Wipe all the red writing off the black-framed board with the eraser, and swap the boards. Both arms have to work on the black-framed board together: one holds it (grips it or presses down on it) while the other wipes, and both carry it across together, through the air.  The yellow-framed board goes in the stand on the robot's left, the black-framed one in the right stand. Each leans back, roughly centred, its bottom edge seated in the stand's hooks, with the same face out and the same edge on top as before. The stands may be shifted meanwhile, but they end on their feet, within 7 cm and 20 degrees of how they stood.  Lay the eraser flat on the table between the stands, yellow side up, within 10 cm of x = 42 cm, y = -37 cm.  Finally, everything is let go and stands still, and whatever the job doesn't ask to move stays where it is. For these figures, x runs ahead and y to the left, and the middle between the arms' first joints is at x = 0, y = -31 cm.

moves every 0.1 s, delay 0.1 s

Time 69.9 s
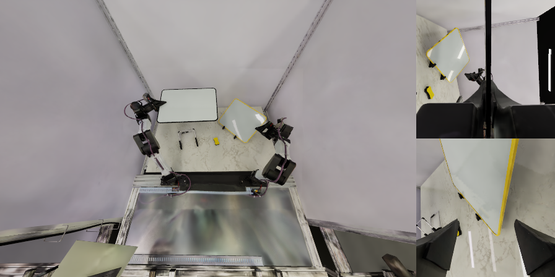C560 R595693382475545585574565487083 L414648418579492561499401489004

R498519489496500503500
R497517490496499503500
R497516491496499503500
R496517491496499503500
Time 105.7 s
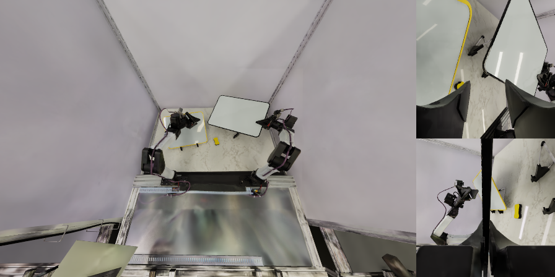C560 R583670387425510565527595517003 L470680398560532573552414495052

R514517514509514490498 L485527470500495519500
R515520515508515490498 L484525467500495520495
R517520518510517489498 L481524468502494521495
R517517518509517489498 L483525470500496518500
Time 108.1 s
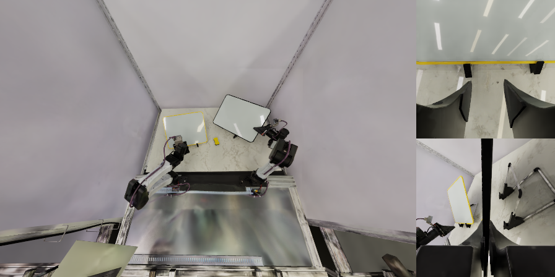C560 R586691388439501579547581536003 L439716356489556582598490519048

R513500514500512500498 L488516486497499508500
R511500511499510500498 L488516486497499508500
R509500509500508500498 L488517486497499508500
R507500506500506500498 L488516486497500507500
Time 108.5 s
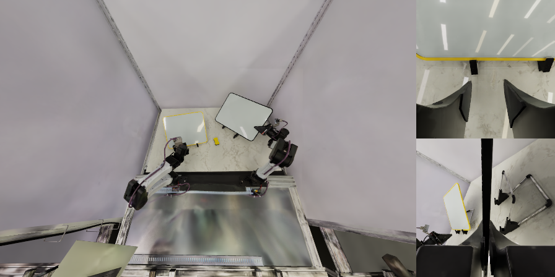C560 R588691391444501583550580533003 L438717355486555582598494520048

R504500503500503500498 L490515488497500506500
L492513490497500505500
L494512492497500505500
R498499499 L494512492497501504500
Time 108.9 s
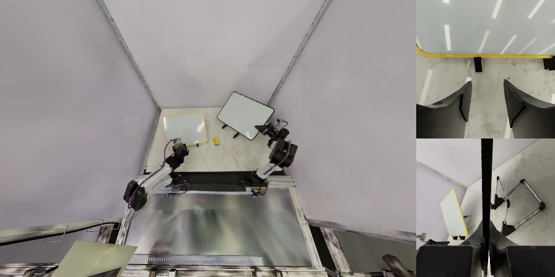C560 R590691392448501586551581530003 L436718353484555582598496521048

R498499499 L494512492497501504500
L495511492497501504500
L495510493497501504500
L497505496498501503500
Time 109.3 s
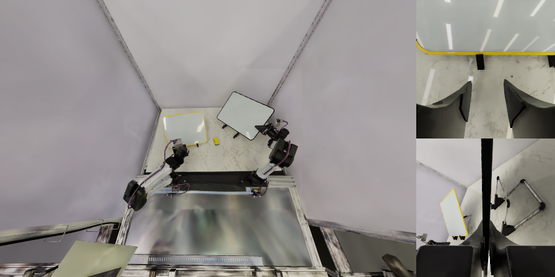C560 R590691392448501586551581530003 L436720352483556581598498521048

L498502498
hold
hold
hold
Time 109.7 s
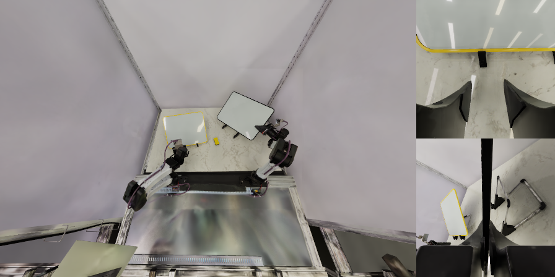C560 R590691392448501585551581530003 L435721351483556581598501520048

hold
hold
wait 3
R500501496500503499498 L496506507501499499494
R500502491500506498498 L492511514500499499494
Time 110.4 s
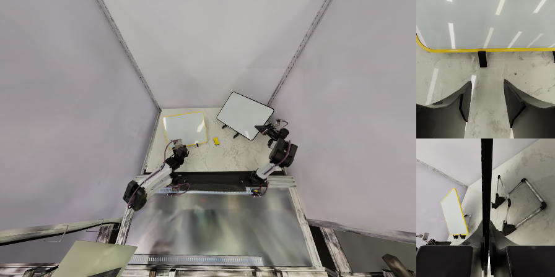C560 R589691392447501585551581530003 L435721351483556581598501520047

R502507493501506497498 L491514520501500499493
R505507498503505495498 L495512525502502498500
R507504503506503494498 L503507527504504496500
R507506503507503493498 L507502528506505495500
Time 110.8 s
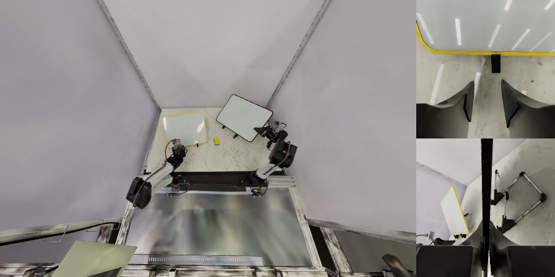C560 R588695390449503586551582527003 L429729354477560577597506524040

R503510500505503495498 L508498529507505494500
R499512496503503496498 L508498528507504495500
R499510498502502496498 L508495522507504495461
R501510501501501496498 L508493517506504495461
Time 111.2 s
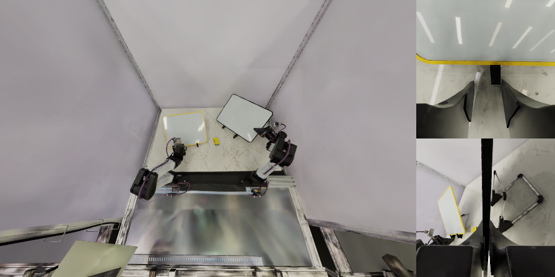C560 R588696389450501586552580529003 L429731359479560577597505523032

R505509508500499495498 L506491512505503496476
R509509513499498494498 L504492510505502497487
R511511516499497494498 L504491509505500496487
R513513517499498493498 L504490509506498494487
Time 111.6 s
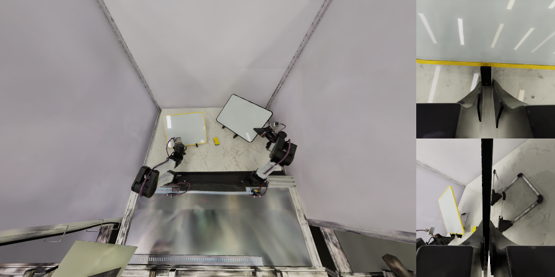C560 R589697391447502585551581530003 L430731360481559578598503522014

R513518514500500493514 L506490509506493493490
R513523512500501492505 L508490508506489492490
R512526507500504492500 L509490508506483492490
R511524503500506494495 L510491509506479493490
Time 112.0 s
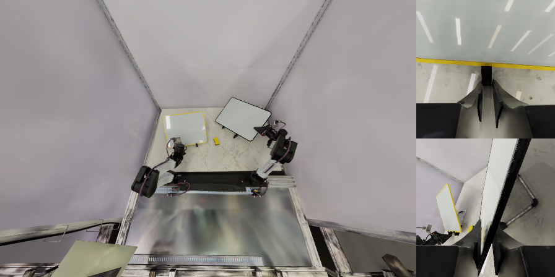C560 R590700394446504584552580530009 L431731360479559578596499527014

R509520498501509493500 L510491509505476495490
R507521493501511493500 L507492509505475497490
R507524490501514493500 L504492507504475498490
R507522489501515492500 L500493506504475499490
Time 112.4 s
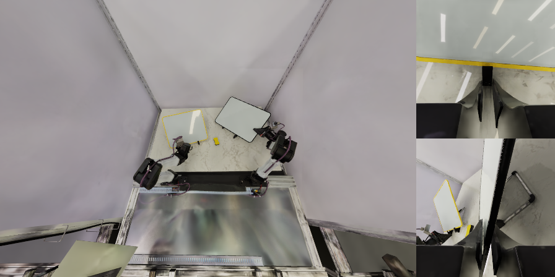C560 R589704391448505585552581527010 L436731362469559575591496541014

R508518491503515491500 L497492504504478500490
R510515493503515490500 L494491502504481501490
R511514495503514490500 L492490501504483502490
R512513498502513490500 L491490500503487502490
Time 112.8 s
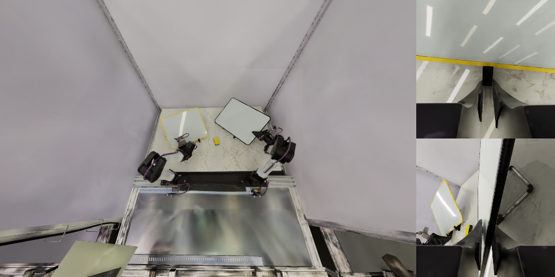C560 R588706387453504588553582524011 L438731363461559571585494552013

R512513499502513489500 L490490501504489503490
R512514499501514489500 L489490501504491503490
R512515498501514489500 L490490501504491504490
R513515499501514489514 L490490502504492504490
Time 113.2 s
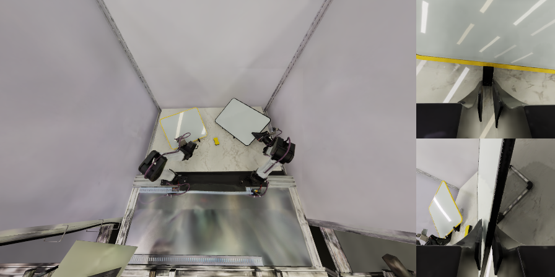C560 R587707385456504590553582522011 L438731362459560569583494555013

R514515501501513489500 L491490502504493504490
R513513503500511491496 L492491503504495503490
R509510501499508494488 L495492503503496503490
R506510500498505496492 L497494503503498502490
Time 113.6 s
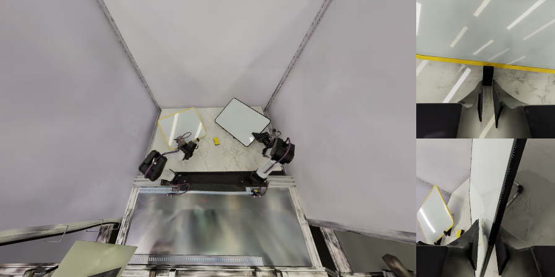C560 R589708386463504593560578520019 L437730362455559567581495559013

R506511499498505496500 L499495504503499501490
R506510499498505496500 L500496504
R505510500498505496500 L501497504
R505509500498504496506 L502497504
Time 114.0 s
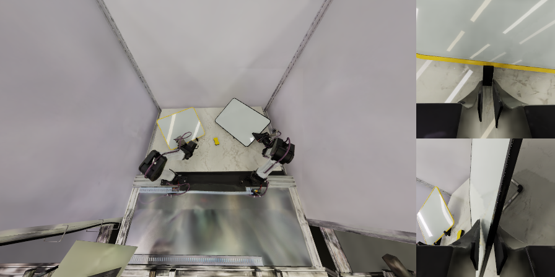C560 R589709385464505593559578519017 L435729362452557567580496560013

R505508501499504495500 L503498504
R505506501499503495500 L503498503
R505505502500503496500 L503498503
R504504502500502496500 L503499503
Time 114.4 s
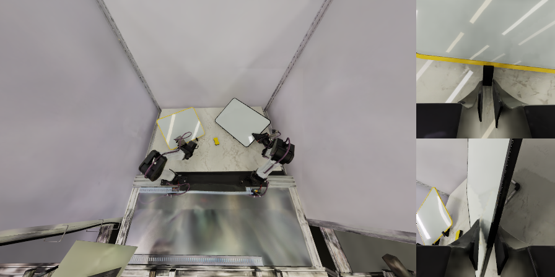C560 R589710385466506594560578517019 L435729362452556567580496560013

R504503502501502497500 L503499503
R504502502501502497500 L503499502
R503501501501501498490 L502500501
R503501501 L502500501
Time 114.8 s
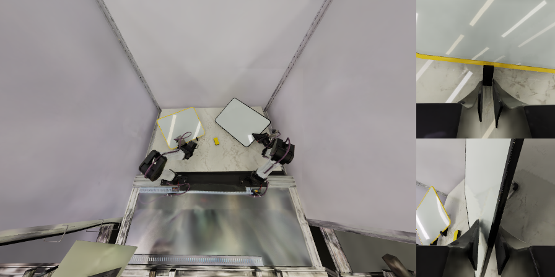C560 R589710385466507594562577517020 L436729363452556568580496560013

R503501501
R503501501
R503501501
R503501501
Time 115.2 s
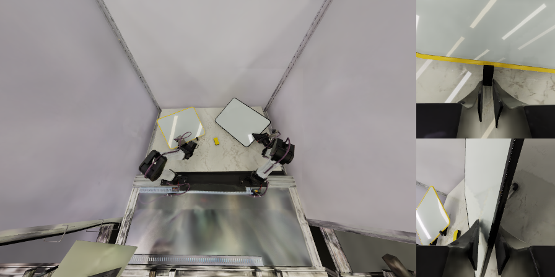C560 R589710385466507594562577517020 L436728363453556568580495560013

R503501501
R502501501
R502501501
R502501501
R502501501
R502501501
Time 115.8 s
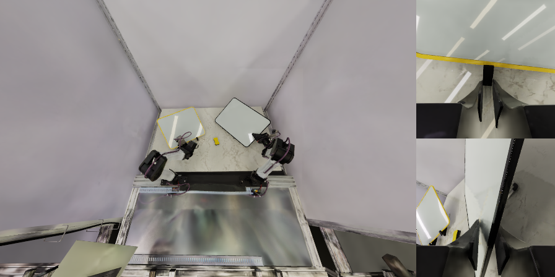C560 R589710385466506594562577517020 L436728363453556568580495560013

R502501501
R499495499500500502490 L500501499499500500534
R496489497500500504490 L500501499499500500534
R492483495500499507490 L500501498499500500530
R489477493501498509490 L498506494495501502500
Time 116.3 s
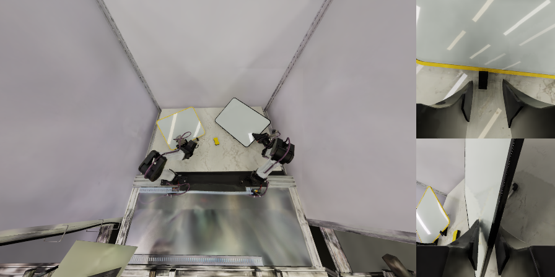C560 R589710385466506594562577517020 L437727365453553570579490561045

R487472492501497511490 L497508492493502503500
R485468492501496514490 L497508492493502503500
R486463494501495514490 L503502485494502503500
R487460496501494513484 L509496479494502502500
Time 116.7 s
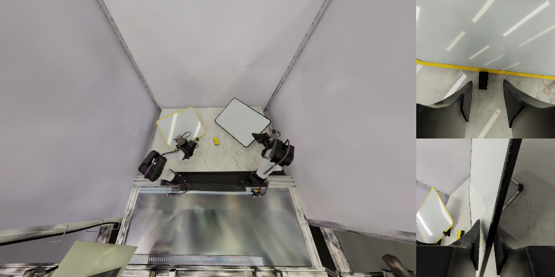C560 R588707384466504594561577518016 L436727364452554570579491561046

R491458500501493511486 L515482474496501501506
R495456504501492509488 L517468474499499500506
R500459509501492507490 L510461479500497500508
R502461511501492506491 L500465482499496502500
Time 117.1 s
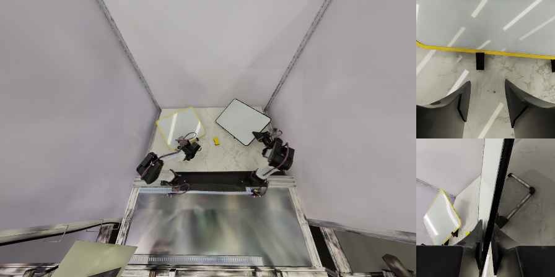C560 R587700384464503593558579520010 L443722359456556570581491558052

R503464510502493505493 L492473484498496504500
R503466507502494504494 L491478487498497505500
R503467505503495503494 L494483489498499505500
R507463509504495502495 L496479492499499504500
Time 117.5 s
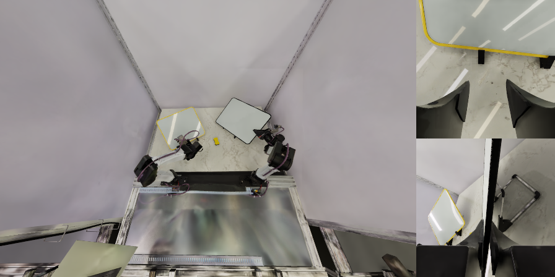C560 R588697387460504592556580521006 L444713355454557569580492560055

R511457513505495500495 L498475493
R510458511506495500495 L498479495
R507464507505496501496 L496486496
R503472501504497503500 L495494496
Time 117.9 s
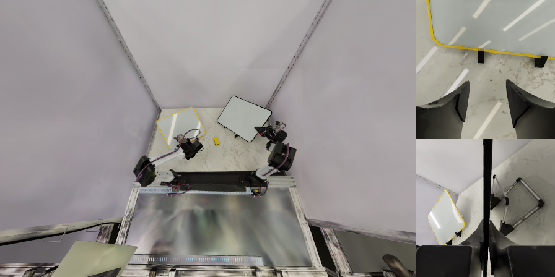C560 R591692391459503591559577523004 L444707354454556568579492560055

R499476498502496505500 L495497497
R499476498502496505500 L497497498
R499476498502496505497 L498496499
R498476498502496505497 L498497500
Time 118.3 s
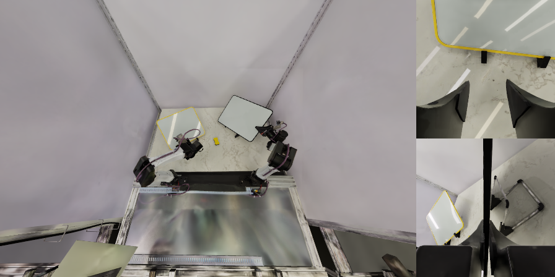C560 R591692391460504591559578523004 L443707353453556568579494561055

R496478498502496505497 L499497500
R492481497502495505497 L500497501
R490485496501495506497 L501498501
R490489496500495506497 L501498501
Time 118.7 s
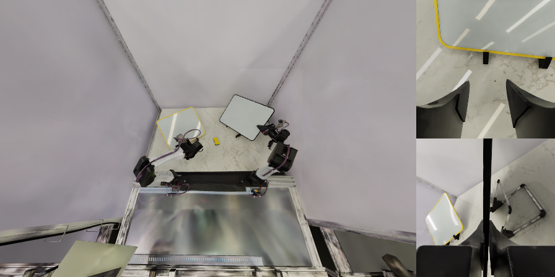C560 R593689392461502592560576524004 L443707353452555568579494561055

R491491496499496506497
R491492497499496506497
R492493497499496505497
R494496498499497505497
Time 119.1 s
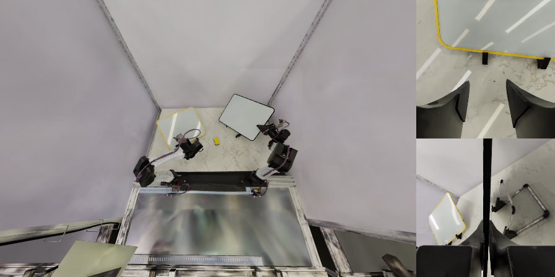C560 R592687391459501591559577526004 L443706353452555568579494561055

R496499500499498504497
R498500501
R500502501
R501504502
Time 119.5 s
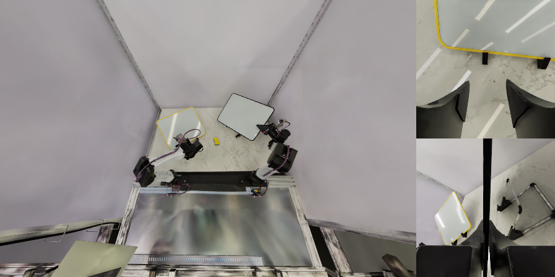C560 R591686390457499590555579528004 L443706353452555568579494561055

R502505502
R501505502
R502504502
R502504501
R501504501
R501504501
R505504497500506499497
R509504493502511498497
R513505491503513497497
R512507488505514496497
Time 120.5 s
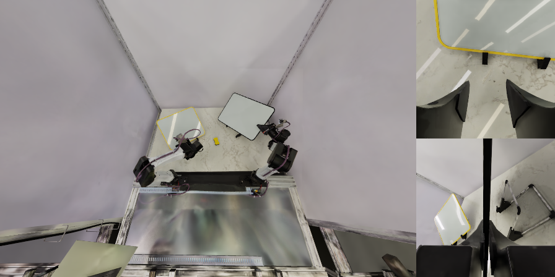C560 R592686391460499592556579525004 L443706353452555568579494561055

R512506490505511496497
R511505493505508495497
R508502496505505495497
R506506497504503496497
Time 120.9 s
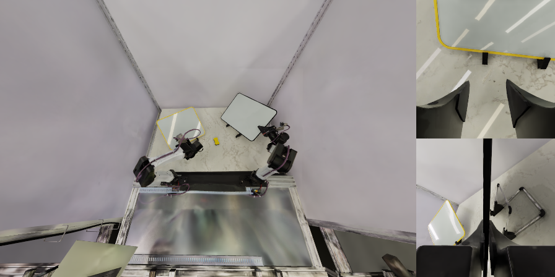C560 R595688389468497595559578522004 L443706353452555568579494561055

R506511497502502497497
R505512497
R505512496
R504510496
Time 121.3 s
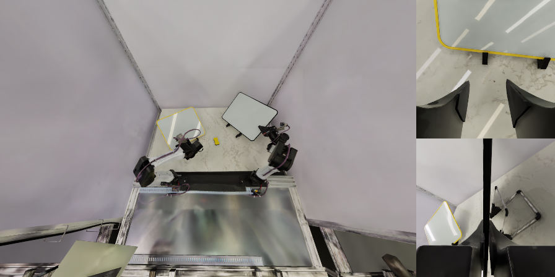C560 R596689390469496595560576523004 L443706353452555568579494561055

R504509496
R503508496
R502506495
R501504495
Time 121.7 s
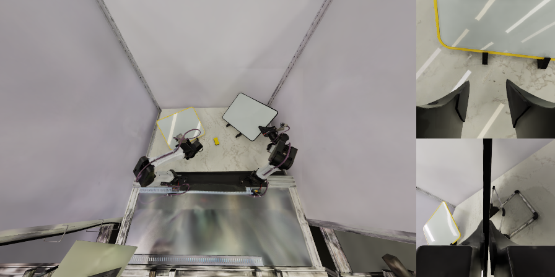C560 R597691390469496595561576523004 L443706353452555568579494561055

R501504495
R501504495
R500505495
R499505496
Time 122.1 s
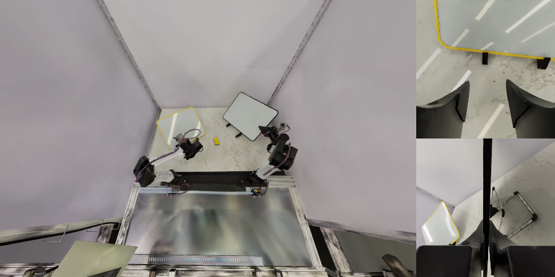C560 R598691390470495595562575523004 L443706353452555568579494561055

R498505497
R499503498
R500503499
R500502499
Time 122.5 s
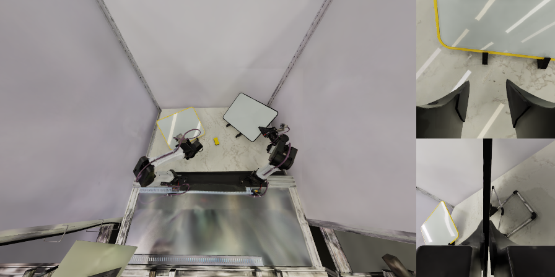C560 R597691389470495595562575523004 L443706353452555568579494561055

hold
hold
R500502500
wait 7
R498503498
R497505497
R495506496
R494505497500500500497
R494504497
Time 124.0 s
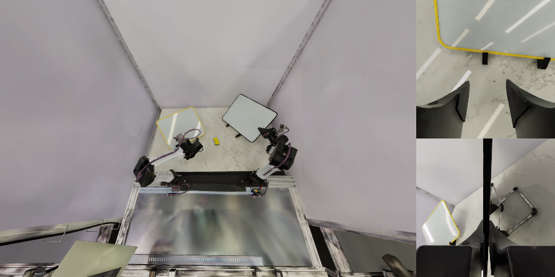C560 R596693388470497595561576522004 L443706353452555568579494561055

R493504497
R494504498
R494504500
R495503501
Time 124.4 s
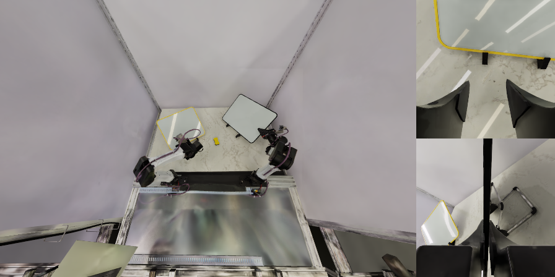C560 R596694387471496596561576522004 L443706353452555568579494561055

R496503501
R496503501
R496503501
R497503501
R497503501
R497503501
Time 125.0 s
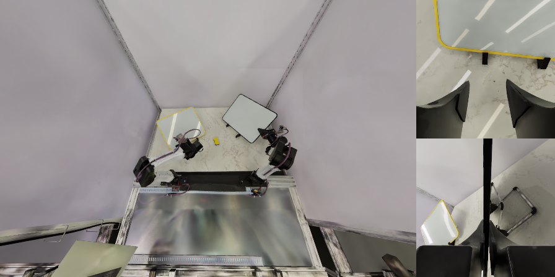C560 R596694387471496596562576522004 L443706353452555568579494561055

R498503501
R498503501
R499502500
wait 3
R503505502
R507509503
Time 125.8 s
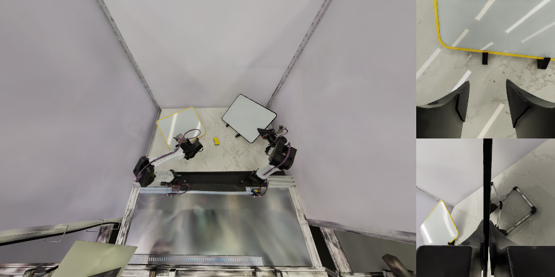C560 R595694387471496596562575522004 L443706353452555568579494561055

R509511505
R511510505
R512510506500500498508
R513511507500499496500
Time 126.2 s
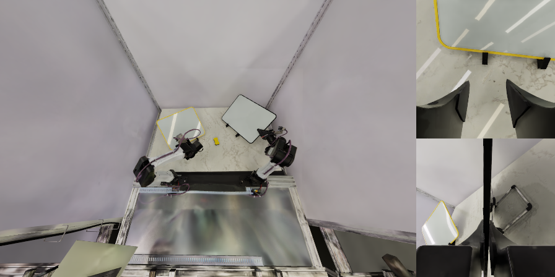C560 R596697388471495596559578522004 L443706353452555568579494561055

R511508506500500496500
R510506506500499495508
R510506505500500496500
R511507506500500496500
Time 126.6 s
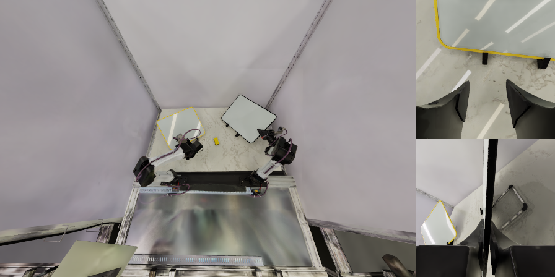C560 R598699389471496595560577522006 L443706353452555568579494561055

R512509506499500497500
R512509506499501497500
R512510507499501497500
R510509506499501497500
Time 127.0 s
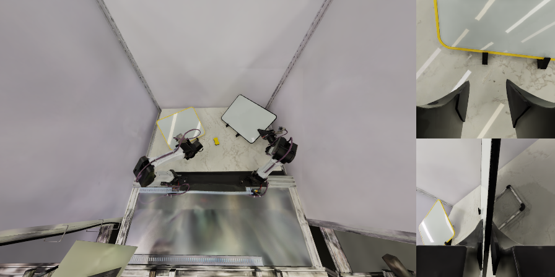C560 R599701390470496595560577523008 L443706353452555568579494561055

R509507505499501497500
R509506504499501497500
R509505504499502497500
R509505504499502497500
